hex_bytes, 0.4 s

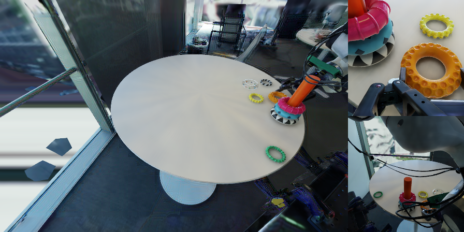R 526 447 555, -81 57 -14, -17 0 99, 75. Camera 462, 0 72 69, 100 0 0

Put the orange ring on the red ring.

B687E352980080080058C
